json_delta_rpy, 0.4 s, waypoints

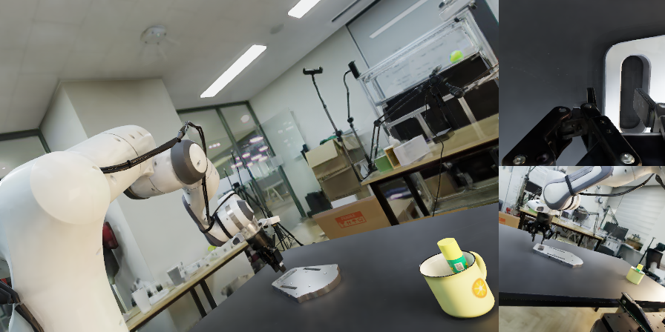R 691 370 48, 19 -6 -98, -26 -97 1, 39. Camera -60 -474 378, 71 70 6, 65 -62 -44

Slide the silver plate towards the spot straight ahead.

{"arm": {"position": {"x": -4.2, "y": -2.3, "z": -27.0}, "rotation": {"roll": 0.1, "pitch": 0.0, "yaw": -0.1}}}
